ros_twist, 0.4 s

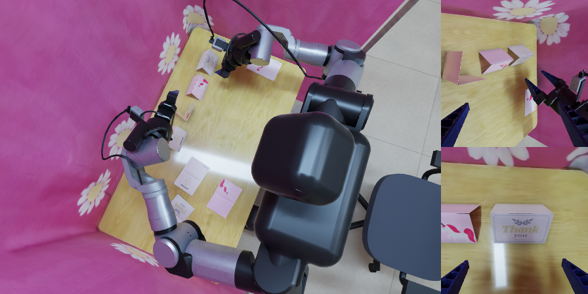R 374 -438 103, 60 -3 -80, -1 -100 3, 102. L 447 -155 262, 15 -74 -66, -8 -68 73, 103. Camera 185 85 1193, 6 -16 -99, -94 -33 -1

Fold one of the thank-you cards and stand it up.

right_twist: {linear: {x: -0.021, y: 0.006, z: -0.001}, angular: {x: -0.02, y: -0.08, z: 0.01}}
right_gripper: {position: 0.103}
left_twist: {linear: {x: 0.000, y: 0.000, z: 0.000}, angular: {x: 0.00, y: 0.00, z: 0.00}}
left_gripper: {position: 0.103}
